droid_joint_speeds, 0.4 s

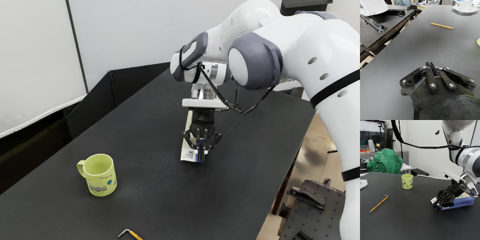R joints -30 59 -9 -77 26 88 18, 461 -241 36, -35 68 -64, 91 42 -6, 8. Camera 147 381 751, 42 -66 -63, -85 -53 0

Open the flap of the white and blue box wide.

[0.05, -0.13, -0.01, -0.17, -0.02, 0.05, 0.01, 0.74]
